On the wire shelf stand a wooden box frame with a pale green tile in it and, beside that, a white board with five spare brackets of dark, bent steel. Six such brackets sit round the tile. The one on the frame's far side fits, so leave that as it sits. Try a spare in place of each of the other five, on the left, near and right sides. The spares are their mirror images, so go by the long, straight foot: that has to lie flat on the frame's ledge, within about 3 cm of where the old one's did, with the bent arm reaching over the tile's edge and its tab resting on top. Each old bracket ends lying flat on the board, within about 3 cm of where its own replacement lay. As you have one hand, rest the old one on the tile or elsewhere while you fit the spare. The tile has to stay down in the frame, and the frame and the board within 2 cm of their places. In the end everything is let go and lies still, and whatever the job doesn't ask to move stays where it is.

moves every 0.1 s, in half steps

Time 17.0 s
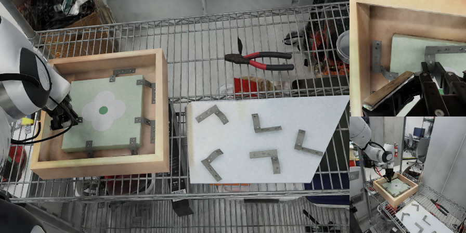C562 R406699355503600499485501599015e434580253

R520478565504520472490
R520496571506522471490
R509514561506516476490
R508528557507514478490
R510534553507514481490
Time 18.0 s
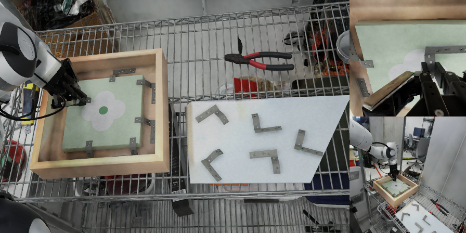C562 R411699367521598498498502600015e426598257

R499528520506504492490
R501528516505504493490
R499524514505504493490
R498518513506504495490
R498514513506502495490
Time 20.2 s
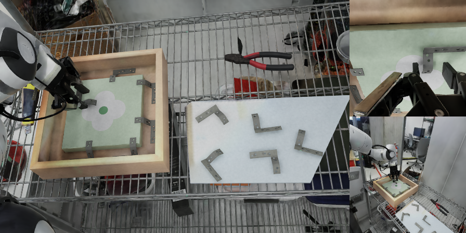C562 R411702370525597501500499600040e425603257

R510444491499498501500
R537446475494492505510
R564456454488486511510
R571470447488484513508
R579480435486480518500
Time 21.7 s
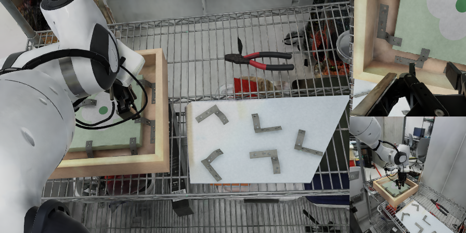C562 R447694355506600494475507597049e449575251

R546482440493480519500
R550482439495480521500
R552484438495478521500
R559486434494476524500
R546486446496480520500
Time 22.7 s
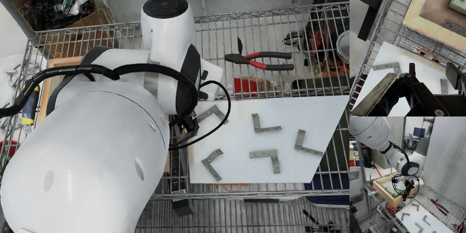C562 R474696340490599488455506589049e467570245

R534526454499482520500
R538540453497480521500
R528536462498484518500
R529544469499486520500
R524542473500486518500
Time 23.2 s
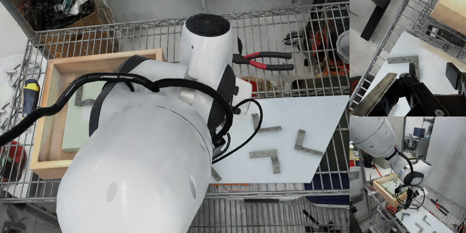C562 R483703333484598485448505585049e474572244

R522542480502486517500
R521536487502488517500
R510532496502492514500
R501528504502494511500
R493526507504496510500
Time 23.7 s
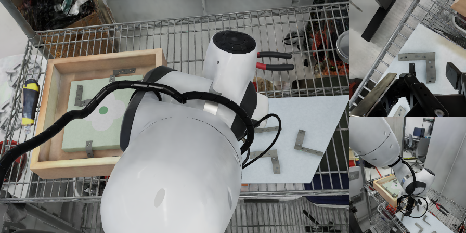C562 R488710329480597483444503583049e478576244

R491522508502496509500
R491518508504496507500
R494516508504496507500
R494516508504496507500
R494516508504496507500
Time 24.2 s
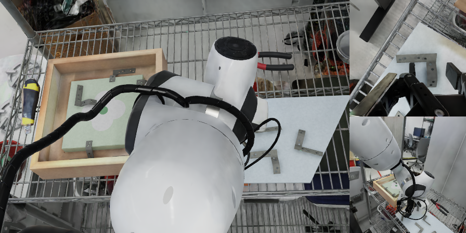C562 R488714329479596483444502582049e479579245

R494514508502496506500
R495508507502496506500
R495504507502496506500
R495500507502496506500
R495498507502498506500
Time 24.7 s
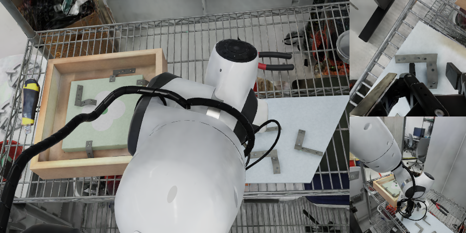C562 R488715329479596483443502582049e479580246

R494498505502498506500
R494500505502498506500
R496500501
hold
hold
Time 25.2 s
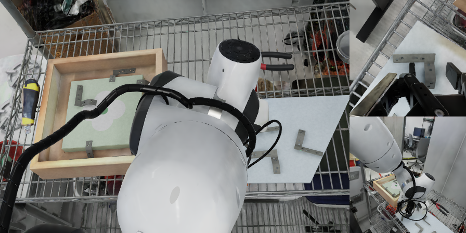C562 R487715330477596484442500582049e479580246

hold
hold
hold
R500500500500500500460
R500500500500500500460
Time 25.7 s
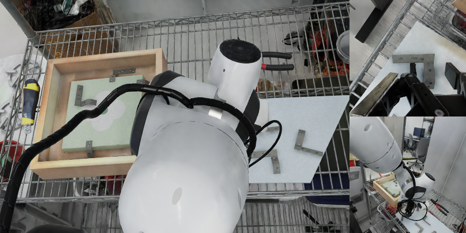C562 R487715330477596484442499582042e479580245

R500500500500500500460
R500500500500500500462
R500488500500500500472
R500478500500500500481
R501462499499500499486
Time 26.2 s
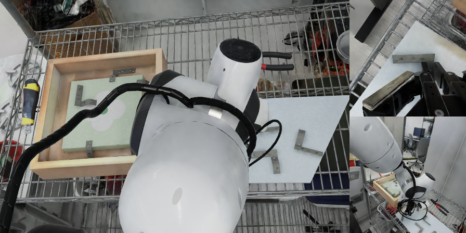C562 R487715330476596485442499582014e479580245

R500446497499500499486
R499450493497500500486
R499458487
R498472483
R497482481
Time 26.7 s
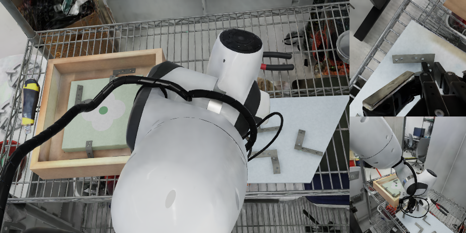C562 R487710332477596486443498582014e479578244

R496486480
R497486481
R497486484
R498488486
R499490490
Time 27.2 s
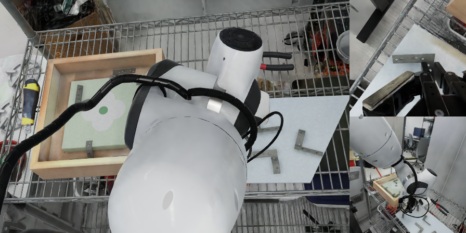C562 R487708330476596484442499582014e479577244

R499496493
hold
hold
hold
R503502503
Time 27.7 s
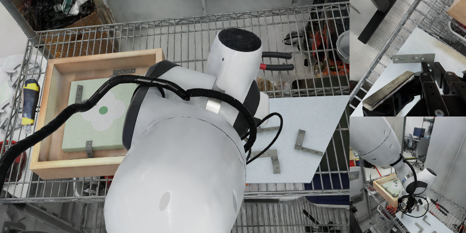C562 R487708329476596483442500582014e478575244

R503502503
R503502503
R501502504
R501502504
R501502504
R501502504
R501502504
R501502504
R501502504
R501502504
R501502504
R474476513502506496490
R446450521502510490490
R415422530502514487490
R392404529501516486490
R388416522501516486490
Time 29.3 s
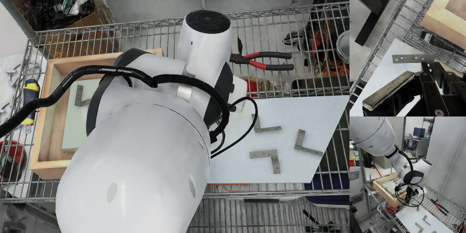C562 R476699336480597487449501586014e472571244

R399434513501516486490
R412456506499516487490
R419478505499518487490
R420492510501518486490
R418500514502518485490
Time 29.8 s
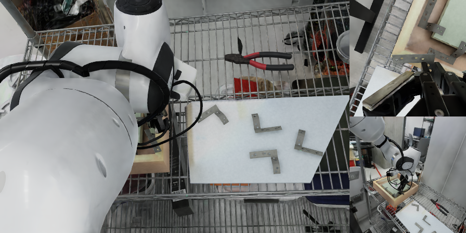C562 R457691341485598489459504591014e462566243

R443502508502512487490
R443504508502510487490
R441504512502512487490
R432504517502514485490
R448504514502510487490
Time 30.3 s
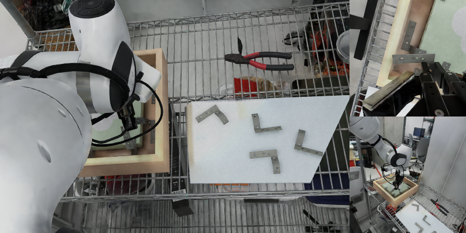C562 R443691344489599491468505595014e454566245

R442506519504510486490
R439510525504512486490
R430512533504514483490
R447514528502510487490
R442520531502510487490
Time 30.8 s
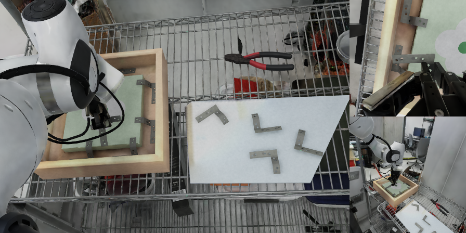C562 R429691346494600494477505597014e446567246

R439524533502512487490
R430528538504514486490
R446524532502510487490
R440526532502510487490
R439526533504512486490
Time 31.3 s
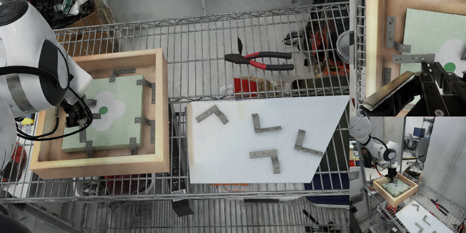C562 R416693351498600497486503599014e438571249

R430526536502514485490
R446522529502510487490
R442524528501510486490
R440526529501512486490
R434526532501512486490
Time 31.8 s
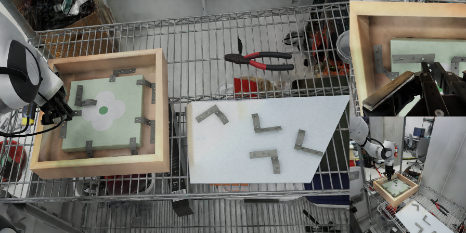C562 R403695355503600500495500600014e430578251

R450524525499508487490
R458534522499506490490
R471540518499504490490
R476542516499504490490
R482538513498502491490
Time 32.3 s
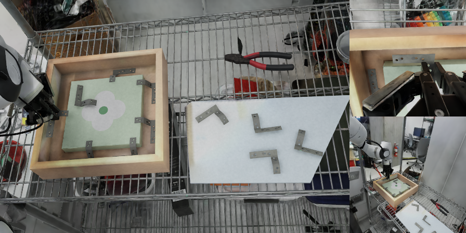C562 R394700358505600501499499600014e424585253

R490538509498502491490
R495534507496500493490
R502534506496500493490
R503532503498500494490
R504526502498500494490
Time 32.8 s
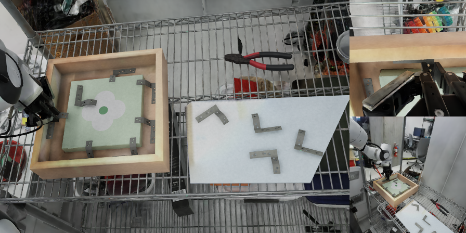C562 R392704359506600500501500600014e423590254

R506526500498498494490
R506526500498498494490
R506526500498498494490
R506522500498498494490
R504518502499498496490
